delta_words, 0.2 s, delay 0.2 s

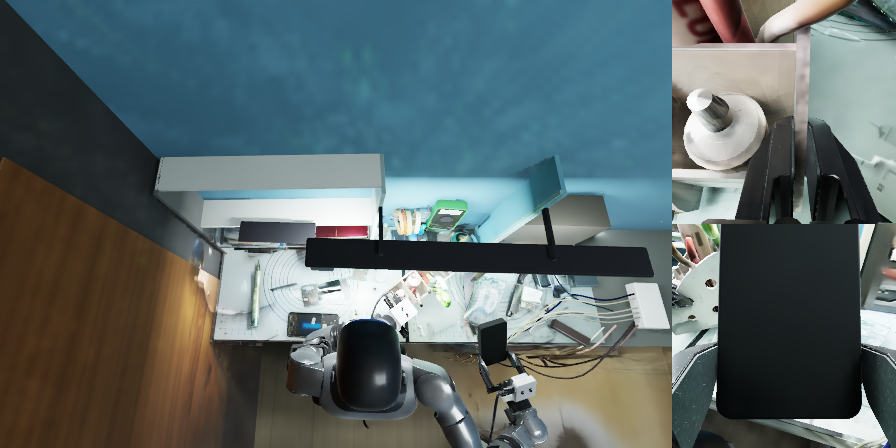R 391 951 -13, -27 23 94, 96 1 28, 71. L 199 1032 121, 67 55 50, 59 2 -81, 5. Camera 1105, -2 94 35, 100 2 0

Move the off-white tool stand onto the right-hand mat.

R right 0 tipaway 0 close 16 L right 4 down 9 near 6 cw 1 close 5
